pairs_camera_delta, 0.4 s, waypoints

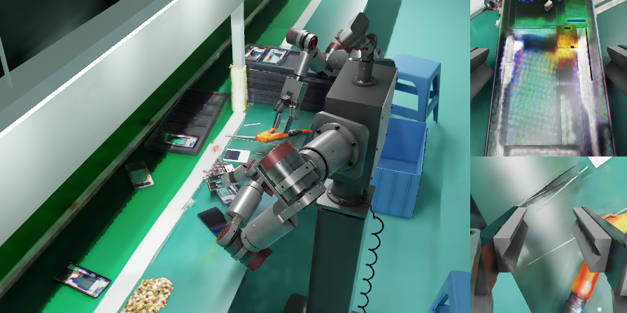R 180 -112 2200, -31 91 27, -69 -41 60, 39. L -43 105 2043, -28 21 94, 92 -22 33, 81. Camera 1251, 0 -83 -56

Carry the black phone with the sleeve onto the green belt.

R: rotation rx=+0.0 ry=-0.1 rz=+0.0 grip=+1 | L: position x=+0 y=+0 z=+0 grip=-21
